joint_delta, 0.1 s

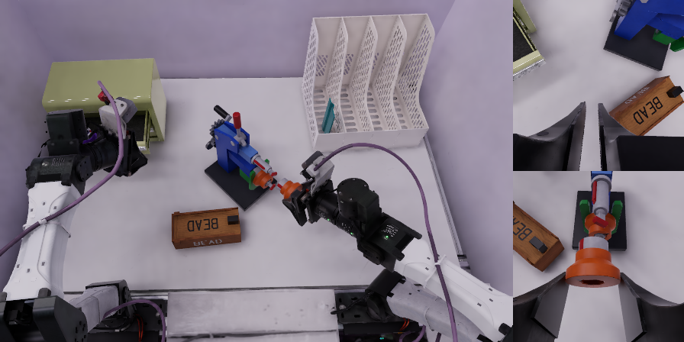R joints 41 44 29 -5 -2 -2, 224 -103 183, 69 64 -35, 69 -73 2, 53. L joints 4 65 62 -41 32 14, 302 245 228, 65 -49 -59, -48 -86 18, 13. Camera -165 16 952, 51 -4 -86, -4 -100 2

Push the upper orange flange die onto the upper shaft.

R498508489529510502489 L509424355667404701487
